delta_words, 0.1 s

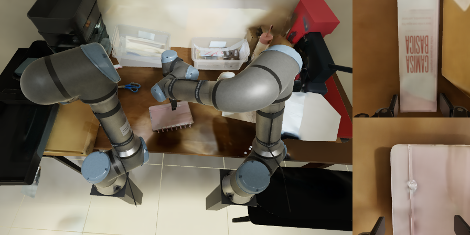R -12 921 616, 4 98 -21, 20 -21 -96, 88. L -395 964 671, 0 100 1, -100 0 1, 58. Camera 978, 1 87 50, 100 -1 0

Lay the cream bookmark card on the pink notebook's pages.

R right 0 tipaway 0 L down 4 tipaway 0 close 1
